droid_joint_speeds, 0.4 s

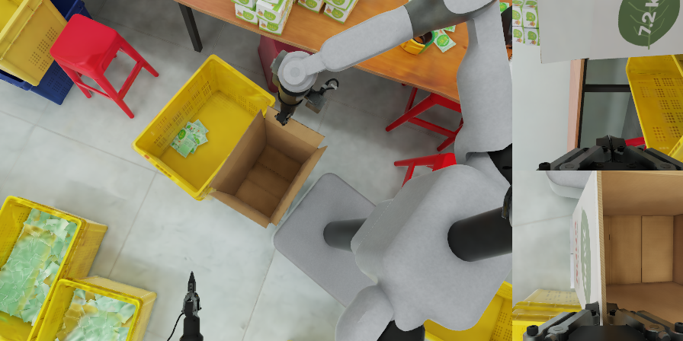R joints -127 -59 82 96 -4 40 -50, 458 -94 112, -2 9 -100, -14 99 10, 3. L joints 58 -6 30 -67 52 -37 -73, 372 467 70, 68 -71 -17, -14 11 -98, 0. Camera 305 228 1072, 12 -15 -98, -77 -64 0

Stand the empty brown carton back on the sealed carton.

[-0.03, 0.02, -0.03, -0.02, -0.09, 0.03, 0.01, 1.00, 0.01, 0.06, 0.01, -0.05, 0.00, 0.00, -0.01, 1.00]
